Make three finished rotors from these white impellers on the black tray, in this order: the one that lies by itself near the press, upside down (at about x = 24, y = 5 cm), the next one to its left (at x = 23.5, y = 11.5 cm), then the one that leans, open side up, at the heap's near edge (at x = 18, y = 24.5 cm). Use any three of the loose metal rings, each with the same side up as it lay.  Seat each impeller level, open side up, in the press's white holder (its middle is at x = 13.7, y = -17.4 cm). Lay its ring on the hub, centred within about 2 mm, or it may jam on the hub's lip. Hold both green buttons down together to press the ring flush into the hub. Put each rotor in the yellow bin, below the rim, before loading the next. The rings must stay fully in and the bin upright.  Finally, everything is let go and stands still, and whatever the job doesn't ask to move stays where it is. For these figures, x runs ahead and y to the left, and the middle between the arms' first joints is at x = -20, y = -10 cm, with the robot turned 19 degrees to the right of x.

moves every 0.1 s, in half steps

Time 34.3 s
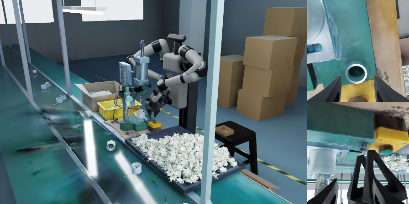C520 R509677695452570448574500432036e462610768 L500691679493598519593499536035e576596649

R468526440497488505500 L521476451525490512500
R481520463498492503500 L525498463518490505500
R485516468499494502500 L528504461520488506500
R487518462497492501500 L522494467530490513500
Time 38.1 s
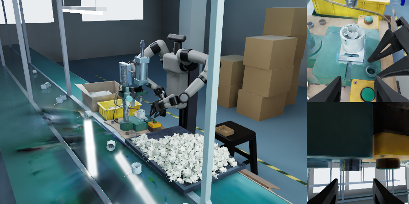C520 R500689679450555433580500439036e464619764 L502665662448547572581500559035e593589653

R495516497498500503500
R488508497
R491506496
R493506496
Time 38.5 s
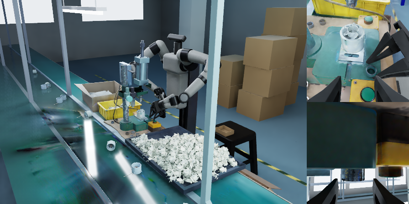C520 R499691679448554434579501439036e465622765 L502665662448547572581500559035e593589653

R493510496
R497506493
R499502494
R499500494
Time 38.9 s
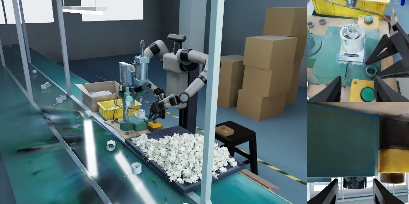C520 R499693679448554434579501439036e465622764 L502665662448547572581500559035e593589653

R499498494
R498498496
R498498496
R498498496
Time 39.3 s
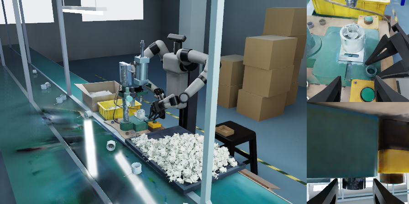C520 R499693679448554434579501439036e465622764 L502665662448547572581500559035e593589653

hold
hold
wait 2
R500500500498500499495
R500500500500500500495
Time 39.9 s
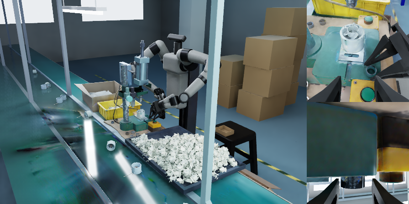C520 R499692678448553433579500439033e465623764 L502665662448547572581500559035e593589653

R499502502500500500492
R499502502500502500492
R499502502500502500492
R499500502500500500492
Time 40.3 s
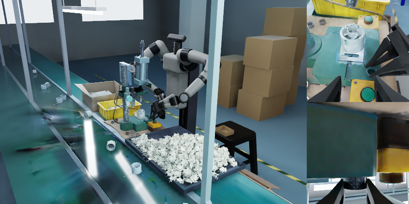C520 R499693678448553433579500439021e465623764 L502665662448547572581500559035e593589653

R500500500500500500492
R500500500500500500492
R499500502500500500495
R499500502500500500495
